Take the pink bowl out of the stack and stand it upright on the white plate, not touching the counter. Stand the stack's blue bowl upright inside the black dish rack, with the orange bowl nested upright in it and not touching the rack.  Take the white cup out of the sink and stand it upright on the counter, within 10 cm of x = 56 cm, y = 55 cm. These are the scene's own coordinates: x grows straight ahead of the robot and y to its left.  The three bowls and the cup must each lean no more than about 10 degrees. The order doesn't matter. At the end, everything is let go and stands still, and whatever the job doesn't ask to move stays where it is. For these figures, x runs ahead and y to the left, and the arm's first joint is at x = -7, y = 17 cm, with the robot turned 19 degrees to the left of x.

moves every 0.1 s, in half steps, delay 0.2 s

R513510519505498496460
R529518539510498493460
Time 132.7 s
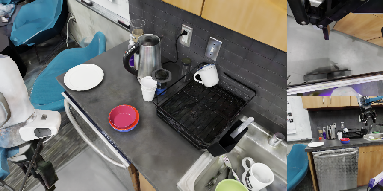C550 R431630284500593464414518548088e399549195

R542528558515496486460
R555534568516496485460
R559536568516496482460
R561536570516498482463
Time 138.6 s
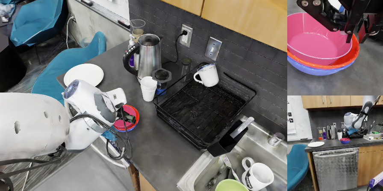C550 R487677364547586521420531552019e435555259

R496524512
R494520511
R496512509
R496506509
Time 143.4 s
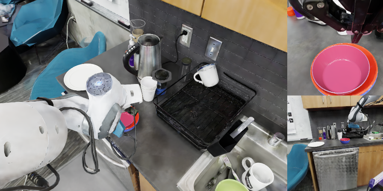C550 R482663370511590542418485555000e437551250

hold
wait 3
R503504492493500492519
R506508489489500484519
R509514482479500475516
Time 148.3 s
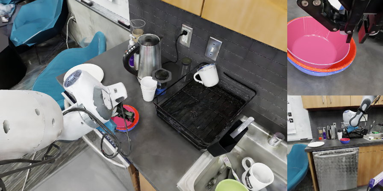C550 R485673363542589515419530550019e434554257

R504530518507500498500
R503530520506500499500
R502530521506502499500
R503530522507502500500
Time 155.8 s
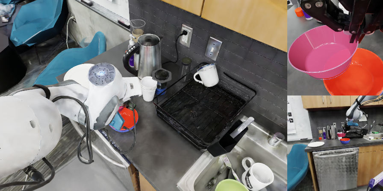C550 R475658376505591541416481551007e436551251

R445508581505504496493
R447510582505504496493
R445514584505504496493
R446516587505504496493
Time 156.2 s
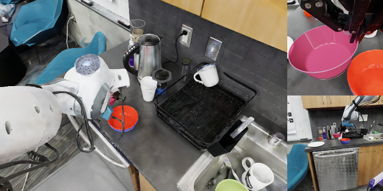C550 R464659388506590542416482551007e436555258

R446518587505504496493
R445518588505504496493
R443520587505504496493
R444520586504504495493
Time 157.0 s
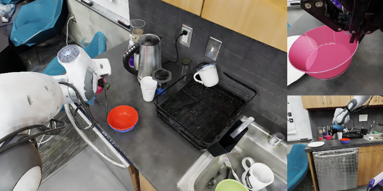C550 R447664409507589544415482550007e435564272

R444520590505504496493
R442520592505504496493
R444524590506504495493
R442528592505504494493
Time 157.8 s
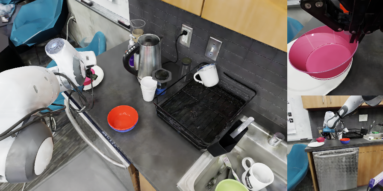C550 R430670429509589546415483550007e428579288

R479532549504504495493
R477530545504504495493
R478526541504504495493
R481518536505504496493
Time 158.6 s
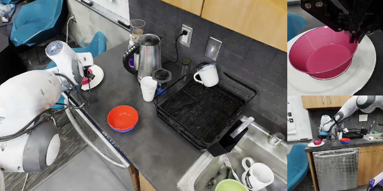C550 R425679437509588546415482550007e425590295

R491516516504504495493
R492512514505504496493
R491508513505502496493
R492506511504502495493
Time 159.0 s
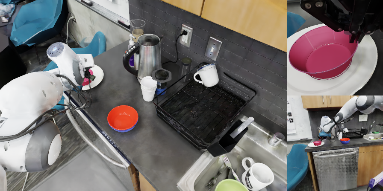C550 R425681438509588546416483551007e425592296

R493506510504502495493
R493506510504502495493
R493508510504502495533
R491508508502502497533
R494508505503502500532
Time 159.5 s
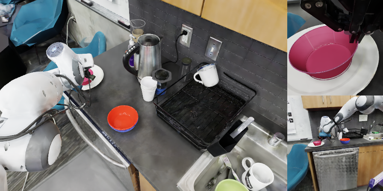C550 R425680439511588546416483551008e424593296

R496500505503502500522
R501492506503500500513
R504490505
R502492501
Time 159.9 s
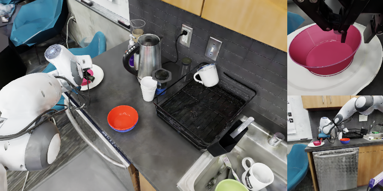C550 R424682439512588546416484552040e423594297

hold
hold
hold
hold
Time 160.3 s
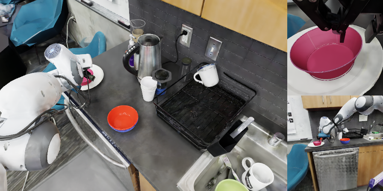C550 R425682440512587547416484552040e423594297

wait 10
R498496499
hold
hold
hold
hold
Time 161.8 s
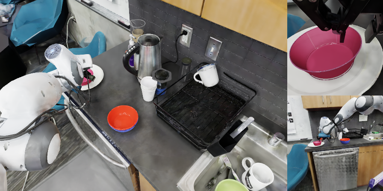C550 R424681440512587547416484551040e424593297

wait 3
R504478488
R507454478
R522444454500506503500
R536444435499510504500
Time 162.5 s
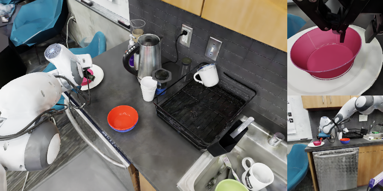C550 R425680439511587547416483551040e424591295

R530462443498510506500
R534474433498514509500
R535482426500516510500
R538484421500518510500
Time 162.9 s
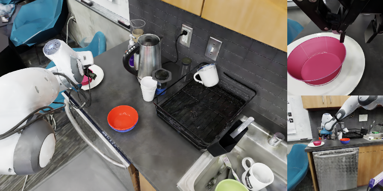C550 R430672432512588546417484553040e426582290

R544484413500518510500
R549484410502518511500
R545484412502518511500
R546488410502520511500
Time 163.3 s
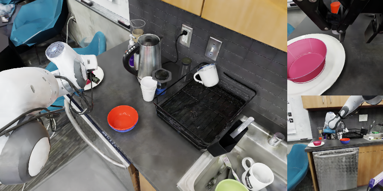C550 R438670420512588545421481558040e429573283

R545492409502520511500
R541492414502520511500
R542494412503520510500
R544492413503520510500
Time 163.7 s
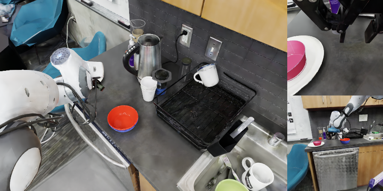C550 R446670408512589544426479563040e430565275

R542492416503518510500
R543490418503520510500
R546490417503518510500
R543488422503518510500
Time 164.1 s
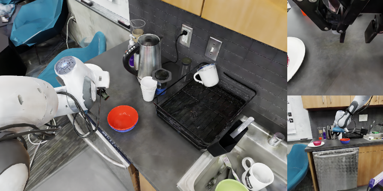C550 R452670397513589543430477568040e431560269

R545488422503516510500
R547488420503514510500
R546488424502514507500
R549488424502514507500
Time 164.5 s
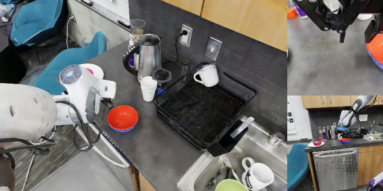C550 R460671385512590542437475574040e432556262

R549488424502514507500
R546488427502514507500
R549490427504514505500
R548490428504514505500
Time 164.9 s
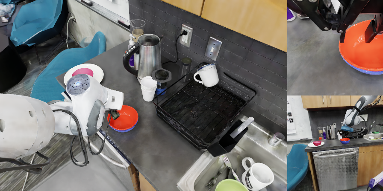C550 R467671372512591540443473578040e431552255

R545492436504514505500
R534490453505510504500
R529490464505510504500
R525490473505508504500
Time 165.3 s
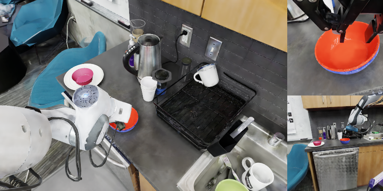C550 R474672360511591539449472581040e430550250

R524492478503508502500
R523490482504506501500
R521490488504506501500
R519490491504506501500
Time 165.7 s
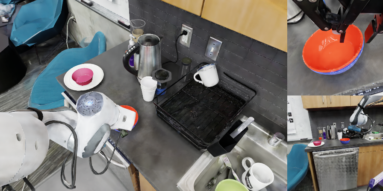C550 R476672356511592538451472582040e429549248

R518488493504506501500
R519488494506506502500
R519488494506506502500
R516488499504506501500
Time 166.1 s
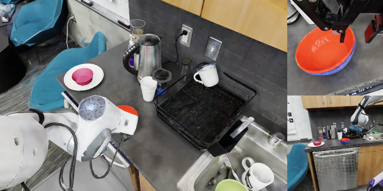C550 R478673352511592538453471583040e429548247

R514488505504504501500
R510486510
R509486512
R509486512
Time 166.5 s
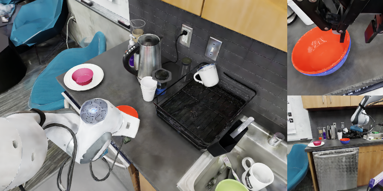C550 R479673351511592538453471583040e429548246

R509486512
R509488512
R507492510
R506494509
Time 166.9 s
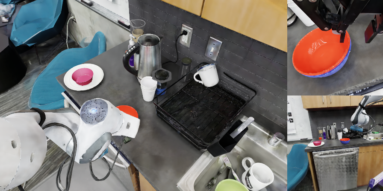C550 R479672352511591539454470583040e428548246

R504498508
R502500507
R502502504
R500504503
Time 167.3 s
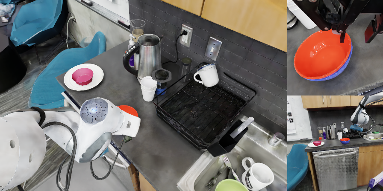C550 R480671352512591540454469583040e428548246

R499504502
R499504502
R499504502
R499504502
R499504502
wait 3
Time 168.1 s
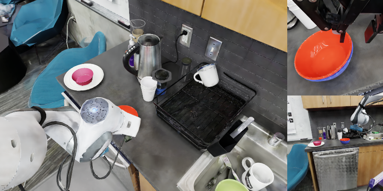C550 R480671353511591540454469583040e429548246

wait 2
R500520507
R498542516
R501566528
R506584539
R508574536
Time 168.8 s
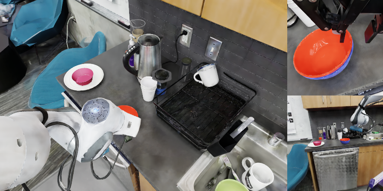C550 R480675354511591539453470583040e432550249

R508564533
R507548530
R507528525
R504512518
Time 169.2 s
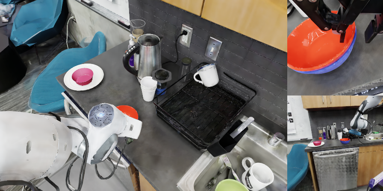C550 R480686357510592539453470583040e438554256

R502502511
R502498507
R501498506501504498460
R500498503501504498460
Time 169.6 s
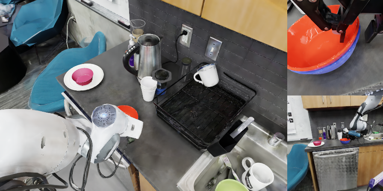C550 R481687359510591539453469583040e439556258

R498498503501504498463
R499500502501504498473
R498500499500502500483
R496504495497500500488
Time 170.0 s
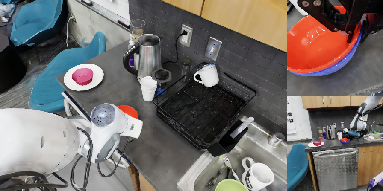C550 R481686360512591540454469583012e439556258

R498504493497500500488
R498504493497500500489
R498504493
R498504493
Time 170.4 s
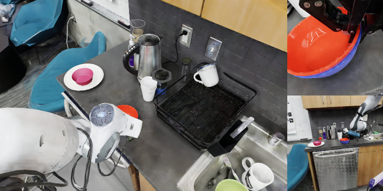C550 R481686360512591540455469584011e438556258

R498504493
R498504493
R496478492
R496452489
R496406489
R496366492
R499332494
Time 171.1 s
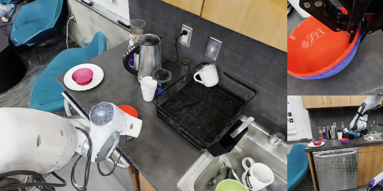C550 R481682359511592538455470584010e435553255

R500360497
R500352497
R522362501
R547360507
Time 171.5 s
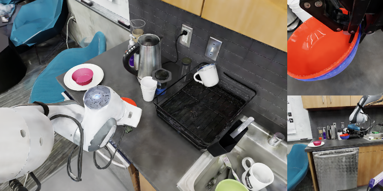C550 R481665359512592538456471585010e429549247

R571374515506496499490
R584392517506496499490
R561430518504496501490
R535458516504494501490
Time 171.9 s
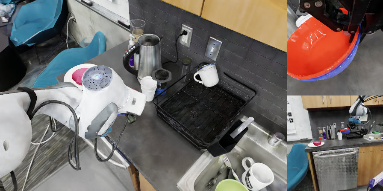C550 R489649359513592538456471585010e425546242

R511476518505494504490
R503484520505494504490
R501482518505494504490
R503480520506496502490
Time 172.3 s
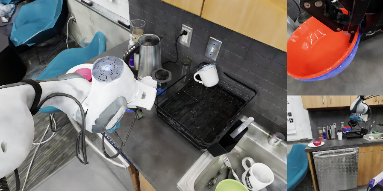C550 R493646358513592537456472585010e425546242

R503482517
R502488511
R501496506
hold
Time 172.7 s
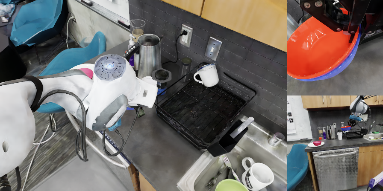C550 R493643361512591540455469584010e426546242

hold
hold
hold
hold
